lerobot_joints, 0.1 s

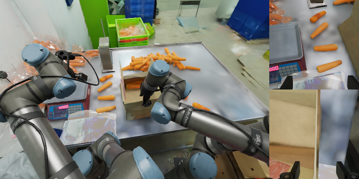R joints -31 -73 -114 -68 89 135, 338 -7 297, 14 18 -97, -96 -22 -18, 62. L joints -45 -53 -110 -86 72 41, 370 365 429, 48 1 -88, 0 -100 -1, 88. Camera -112 24 935, 64 3 -77, 3 -100 -1
{"right_j1.pos": -30.7, "right_j2.pos": -73.0, "right_j3.pos": -114.5, "right_j4.pos": -68.1, "right_j5.pos": 88.6, "right_j6.pos": 135.4, "right_grip.pos": 71, "left_j1.pos": -45.1, "left_j2.pos": -53.2, "left_j3.pos": -110.0, "left_j4.pos": -85.7, "left_j5.pos": 72.2, "left_j6.pos": 41.3, "left_grip.pos": 100}

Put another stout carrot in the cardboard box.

{"right_j1.pos": -31.9, "right_j2.pos": -71.7, "right_j3.pos": -109.6, "right_j4.pos": -74.4, "right_j5.pos": 89.0, "right_j6.pos": 135.1, "right_grip.pos": 78, "left_j1.pos": -45.1, "left_j2.pos": -53.2, "left_j3.pos": -110.0, "left_j4.pos": -85.7, "left_j5.pos": 72.2, "left_j6.pos": 41.3, "left_grip.pos": 100}
